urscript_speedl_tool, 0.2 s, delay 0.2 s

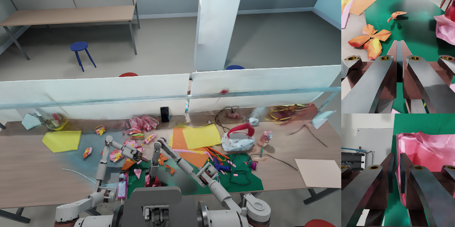R -160 1217 413, -19 88 -43, -17 40 90, 6. L -208 1232 591, 82 53 -23, -26 -1 -96, 0. Camera 1306, -2 76 65, 100 2 0

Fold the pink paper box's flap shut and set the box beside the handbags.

speedl(in_tool([-0.003, 0.068, -0.060, 0.01, 0.32, 0.60]), a=5) # right
rq_move(243) # right
speedl(in_tool([0.000, 0.000, 0.000, 0.00, 0.00, 0.00]), a=5) # left
rq_move(255) # left
